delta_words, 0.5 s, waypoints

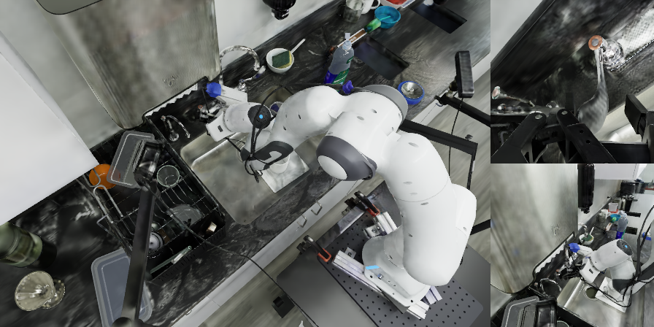R -149 977 676, -57 69 45, 81 58 13, 51. Camera 1204, 0 89 45, 100 0 0

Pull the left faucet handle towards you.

R right 28 down 8 near 8 tipaway 1 ccw 3 tipright 4 close 1
